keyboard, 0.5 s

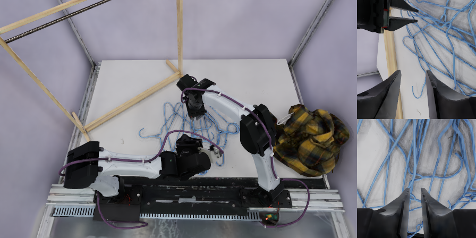R 46 870 497, -6 96 27, 97 0 23, 18. L 7 803 354, 28 46 84, 26 81 -53, 35. Camera 962, -3 87 49, 100 3 0

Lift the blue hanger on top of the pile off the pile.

R> a3 f23 w9 i1 x1 L> d1 x1
